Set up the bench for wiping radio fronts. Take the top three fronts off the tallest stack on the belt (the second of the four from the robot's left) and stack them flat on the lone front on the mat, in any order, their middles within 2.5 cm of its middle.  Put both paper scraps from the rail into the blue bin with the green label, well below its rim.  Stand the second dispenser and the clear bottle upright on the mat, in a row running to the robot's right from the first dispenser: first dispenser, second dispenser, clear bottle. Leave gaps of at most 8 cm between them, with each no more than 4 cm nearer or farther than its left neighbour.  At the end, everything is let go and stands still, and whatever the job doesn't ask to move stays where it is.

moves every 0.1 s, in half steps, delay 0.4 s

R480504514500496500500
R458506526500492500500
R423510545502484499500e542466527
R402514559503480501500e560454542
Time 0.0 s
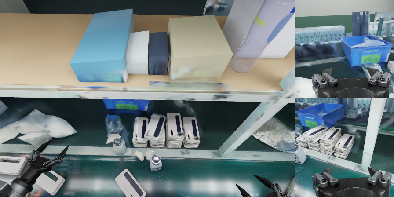C554 R594668273471560575593502536090e588635135 L402667311526529592596500473090e388673155

R382524562500476500500
R379522566500476500500
R375516565501474502500e578468597
R375516561503474501500e577456610
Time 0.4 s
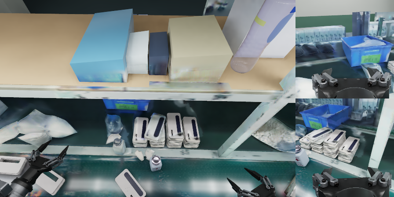C554 R582669282464559573590501544090e595632141 L402667311526529592596500473090e388673155

R372522551500474500500
R369520544500474500500
R369514538492494496500
R369516531480514492500
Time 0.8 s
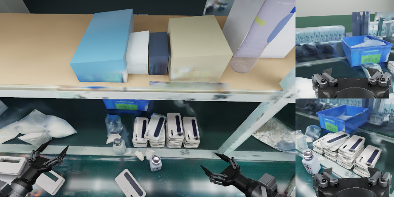C554 R561672295454558568583500556090e608627156 L402667311526529592596500473090e388673155

R354512515477522489500
R357510510474528486500
R351512501471532485500e436398790
R344510498470534483500e376400806
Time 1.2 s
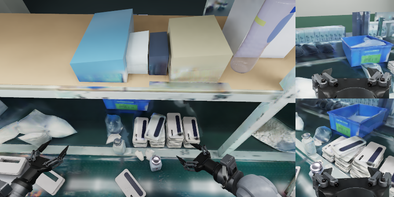C554 R532676307453563562581503559090e618616190 L402667311526529592596500473090e388673155

R341512490468536484500e325416782
R345508495470534483500e294444734
R355502505474532488500
R366500511478534491500
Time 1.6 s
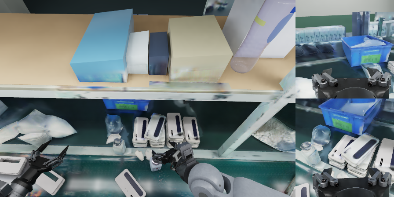C554 R510678309469574559591506541090e613602229 L402667311526529592596500473090e388673155

R388510514485524493500
R405520514490514497500e390554553
R439526508495508498500e434564535
R454524502
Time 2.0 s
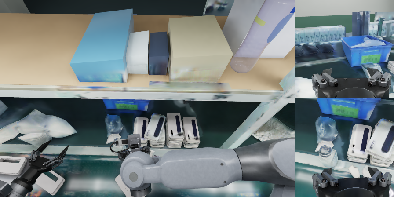C554 R480680307491589546599502515090e577592273 L402667311526529592596500473090e388673155

R479512501
R494504502
hold
hold
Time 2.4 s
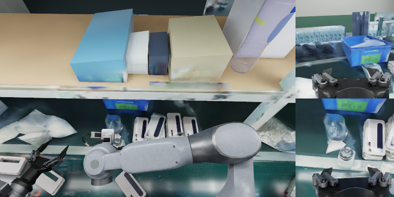C554 R463684308498591541600499506090e555599284 L402667311526529592596500473090e388673155

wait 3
R501500504500492500500
R502502506500484500500
R507504506500476500500e538520494
R508504504500468500500e546524492
R505504502498466501500
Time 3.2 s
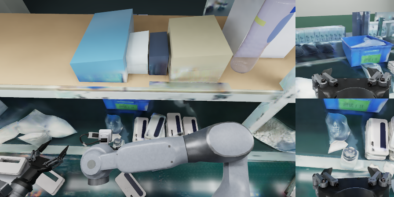C554 R461685309498591541600499507090e553600285 L402667311526529592596500473090e388673155

R505502502498466501500
R506504504500466500500
R508506505500466500500
R508506504498466501500
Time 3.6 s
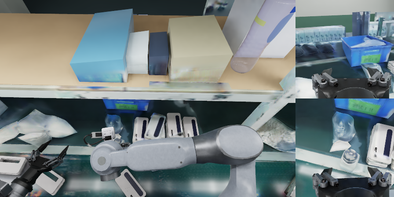C554 R463686311490591540597499526090e560603283 L402667311526529592596500473090e388673155

R508504505498468501500
R508504505500468500500
R509506507500468500500
R507506506500468500500e512452485
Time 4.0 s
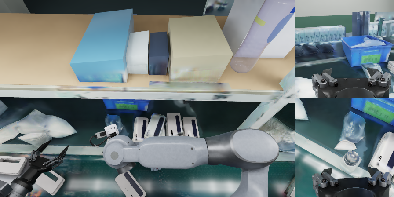C554 R463686312480591536587500550090e568604280 L402667311526529592596500473090e388673155

R505504509500468500500e491394482
R514502514500468496500
R515506512500468496500
R506528517501478497500
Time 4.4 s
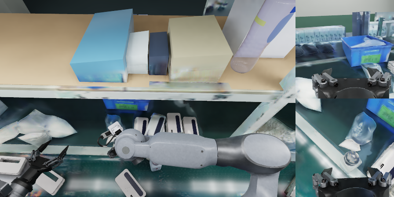C554 R464688313471591529572501570090e574603277 L402667311526529592596500473090e388673155

R499548520501486497500e466486511
R484564514499494498500e449490519
R483564519
R484552514
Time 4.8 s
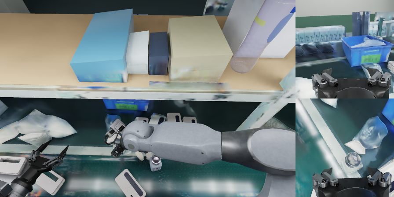C554 R464689315465591522554500584090e571587275 L402667311526529592596500473090e388673155

R488542509e460496513
R493520505e470482505
R501504504
hold
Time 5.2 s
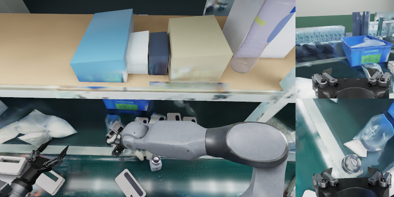C554 R461701318465591521550499587090e563587278 L402667311526529592596500473090e388673155

hold
hold
hold
hold
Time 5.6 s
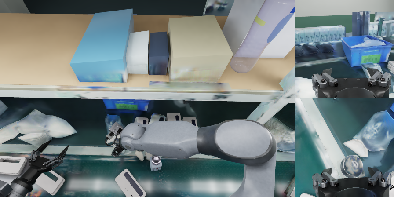C554 R460705319465591521550499587090e558587280 L402667311526529592596500473090e388673155

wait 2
R499500498500500500460
R499500498500500500460
R500500500500500500460
R500500500500500500460
R502500499500500500460
R502500499500500500460
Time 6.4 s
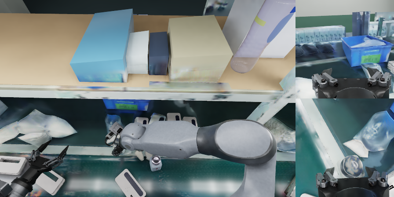C554 R460705319465591520550500587070e558587280 L402667311526529592596500473090e388673155

R500500500500500500460
R503478497
R505458496
R511420496
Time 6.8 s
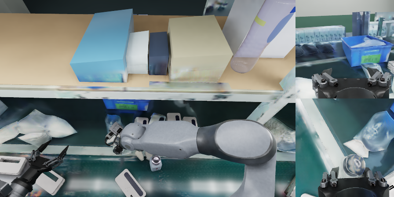C554 R460704319465591520550500587056e559586279 L402667311526529592596500473090e388673155

R519398493e512406451
R548396491501506502490e526394433
R579406490502514499490
R606430482502522499490
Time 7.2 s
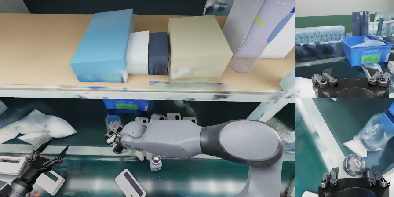C554 R462697318466592520550500586056e561580276 L402667311526529592596500473090e388673155

R611446478502522499490e569440409
R616460472500522500490e560444401
R619458475500524500490
R621474470500526500490
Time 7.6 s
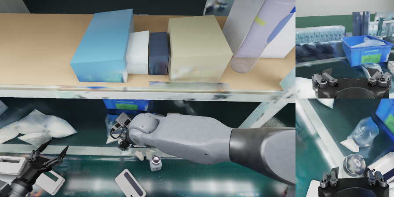C554 R476678316467591524558500581056e570565262 L402667311526529592596500473090e388673155

R620488467500524500490e563484398
R616510455498522501490e552490404
R616524457500522500490
R610544451500522500490
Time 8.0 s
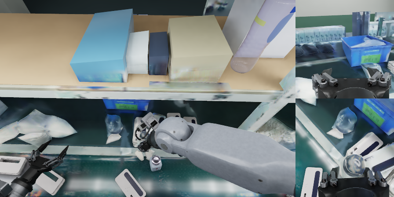C554 R498671312471591529570499571056e583558245 L402667311526529592596500473090e388673155

R602554447498520501490e546522423
R571578450499516503490e521512465
R551598460500512500490
R517602466496506501490
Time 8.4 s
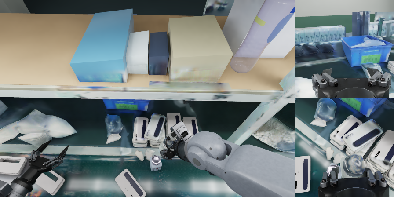C554 R522674304477591533581499559056e596558227 L402667311526529592596500473090e388673155

R494592479
R490570489
R493554492
R496536501
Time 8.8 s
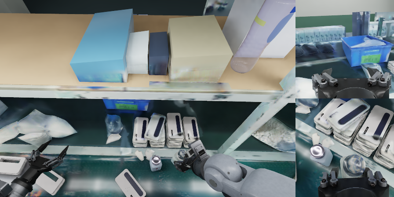C554 R536692296480591536587499550056e602565223 L402667311526529592596500473090e388673155

R501530502
R501516504
R501506502
R500498504
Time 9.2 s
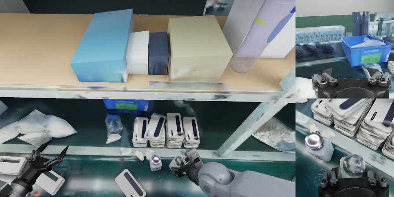C554 R535704294479591535587501550056e603570231 L402667311526529592596500473090e388673155

R500498504
hold
hold
hold
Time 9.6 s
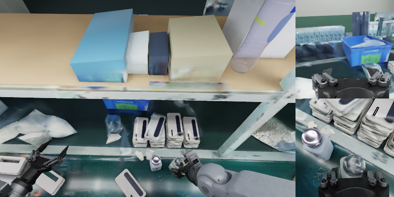C554 R535706294479591535587501550056e603572234 L402667311526529592596500473090e388673155

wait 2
R500498500500500500534
R500498500500500500534
R501476497500500500530
R504452492499500498512
R502414493
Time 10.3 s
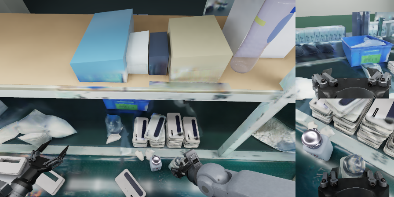C554 R535706294479591535587500550059e603571233 L402667311526529592596500473090e388673155

R500388496
R494408525501518502500
R490444548501538502500
R481476571499546498500e431452574
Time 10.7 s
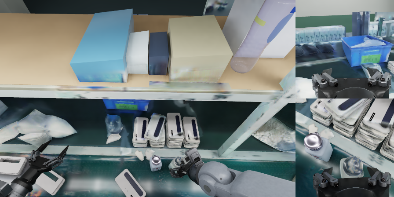C554 R536699294481592535587499550088e602568229 L402667311526529592596500473090e388673155

R472492585499546498500e420466602
R458508594497546499500
R447516600497548499500
R435522607499546498500e546696643
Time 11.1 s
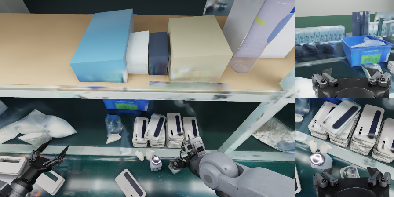C554 R534683300486592537595501532088e598560224 L402667311526529592596500473090e388673155

R417528605498546507500
R421530593496540508500e474674616
R430526581498534507500e445616588
R456518559500524504500
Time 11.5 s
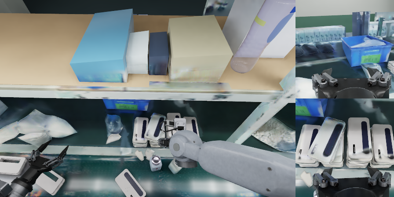C554 R527685320504592539600497497088e586565248 L402667311526529592596500473090e388673155

R470512541499516503500
R491506521498510501500e483530517
R496504506e498526507
hold
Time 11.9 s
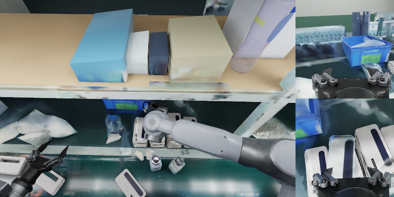C554 R514690337511592536596500471088e584596270 L402667311526529592596500473090e388673155

hold
hold
hold
hold
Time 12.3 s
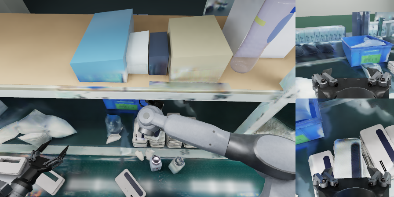C554 R511691341513593535594500465088e580601274 L402667311526529592596500473090e388673155

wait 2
R500512504
R500526511
R498534511500502500500e496544508
R499532509e498552507
R498528505
R501524508
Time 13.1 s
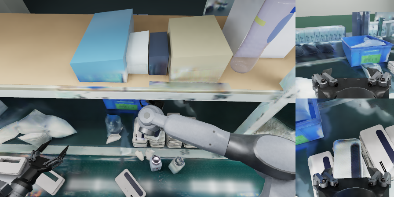C554 R511692342513593535594500465088e580603274 L402667311526529592596500473090e388673155

R498512507
R498506501e498516501
R496500500e500512500
R495500498
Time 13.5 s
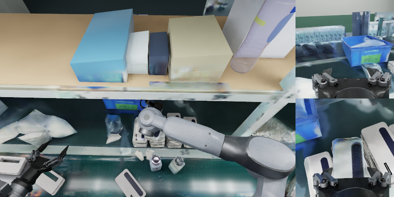C554 R512699345513593535593500464088e580610275 L402667311526529592596500473090e388673155

hold
hold
R498500501500500500460
R498500501500500500460
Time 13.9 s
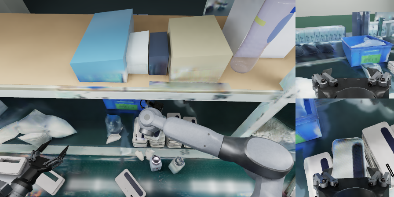C554 R511699345513593535593500464088e580612275 L402667311526529592596500473090e388673155

R500500500500500500460
R500500500500500500460
R500500500500500500460
R497480492
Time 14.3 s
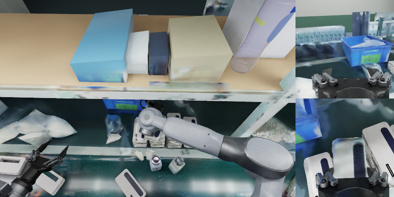C554 R512699345513593535593500464081e580612275 L402667311526529592596500473090e388673155

R494460485
R461458463502484499490
R434470441502470499490
R409484421500462500490e489504506
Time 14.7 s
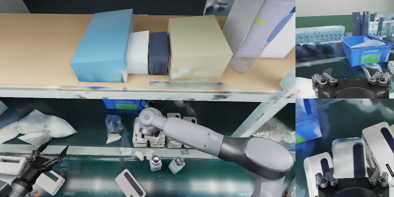C554 R512699344513593535593500464081e580611275 L402667311526529592596500473090e388673155

R401490417500458500490e481508511
R398500409498456501490
R404502407500456500490
R424506402501454502490
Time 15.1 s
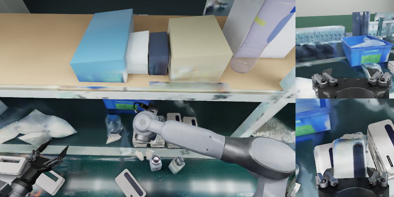C554 R501692334508593537598499479081e579609275 L402667311526529592596500473090e388673155

R439510397501452502490
R464518396500454500490
R478522395499452498490
R492526392499452498490e523492487
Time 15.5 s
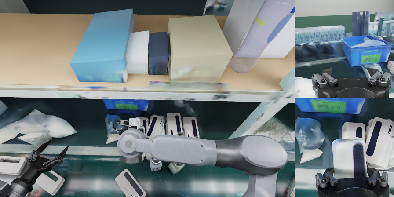C554 R482692316496593537599500511081e575609277 L402667311526529592596500473090e388673155

R495526389498454501490e524494485
R501530397500454500490
R500534408500454500490
R503552422497472499490
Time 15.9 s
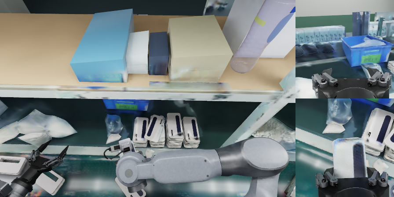C554 R476695298485593535592500540081e577610276 L402667311526529592596500473090e388673155

R507568438497490499490
R506568457
R504558471e484512510
R501542487e483496511
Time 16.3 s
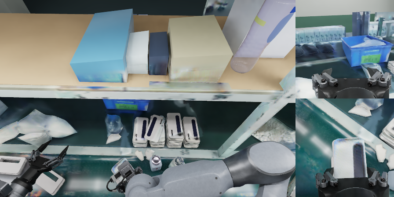C554 R476703278475592529574500567081e581612274 L402667311526529592596500473090e388673155

R504532499
R501518504
R500508500
hold
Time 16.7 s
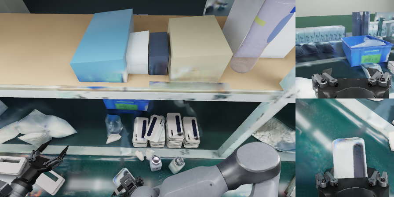C554 R476714272474593527573500568080e580618275 L402667311526529592596500473090e388673155

hold
R500498500500500500514
R500498500500500500510
R499476503500500500508
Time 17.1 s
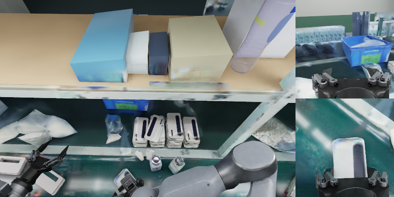C554 R477717272475593527573500568080e578618276 L402667311526529592596500473090e388673155

R500454506e504452499
R504422533503504501500e514432491
R507404553503510501500
R514410589503528501500
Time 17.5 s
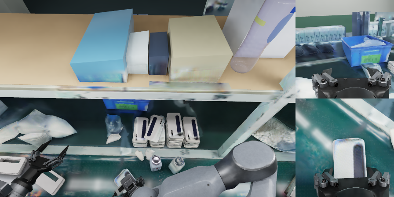C554 R477717272475593527574500568087e579616275 L402667311526529592596500473090e388673155

R521428616503544501500
R528442635504550500500
R532450633504548499500
R542464625502550499500
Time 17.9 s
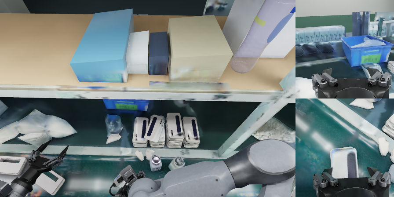C554 R478702279477593528578501563088e581606274 L402667311526529592596500473090e388673155

R547474617503550501500e501508502
R558488605500550500500e503518501
R561498595498550501500
R567504590500550500500
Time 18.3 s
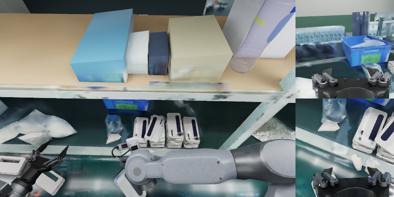C554 R486691307490593536596500528088e582600272 L402667311526529592596500473090e388673155

R568510586500548500500
R560512572500540500500e498530505
R553512562500534500500e498534505
R535508543500526500500
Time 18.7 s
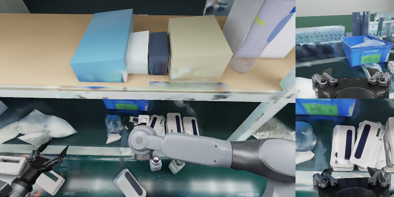C554 R498689327503593537600500493088e581603273 L402667311526529592596500473090e388673155

R526504531500518500500
R509500514500508500500
R504500505e502512499
Re502512499
